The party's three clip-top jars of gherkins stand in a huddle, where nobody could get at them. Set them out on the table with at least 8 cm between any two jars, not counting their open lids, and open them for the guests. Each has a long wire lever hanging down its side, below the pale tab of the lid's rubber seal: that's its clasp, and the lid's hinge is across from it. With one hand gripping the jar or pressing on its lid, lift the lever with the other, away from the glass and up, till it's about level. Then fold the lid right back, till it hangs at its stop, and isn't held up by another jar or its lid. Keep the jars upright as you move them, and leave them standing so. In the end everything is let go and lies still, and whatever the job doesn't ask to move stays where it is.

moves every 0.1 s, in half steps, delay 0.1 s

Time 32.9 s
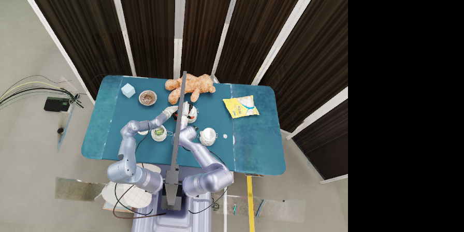C563 R536816423539590518458500591089e521733346 L517836420568566467532514594046e451744358

L495494484
L487492491
L478490496
L472484502
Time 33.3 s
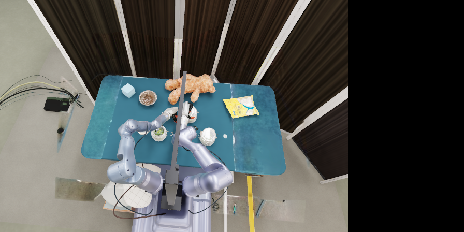C563 R536816423539590518458500591089e521733346 L516834416568566466533514593046e447742359

L470480505
L470474505
L470470503
L476466506
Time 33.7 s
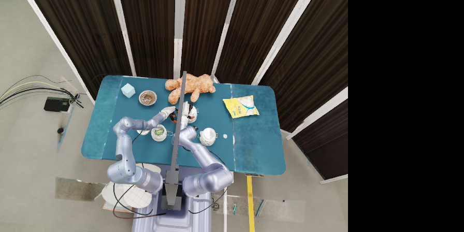C563 R536816423539590518458500591089e521733346 L512830416568565466533514593046e442737360

L482464506
L475476514
L470490519
L473498516
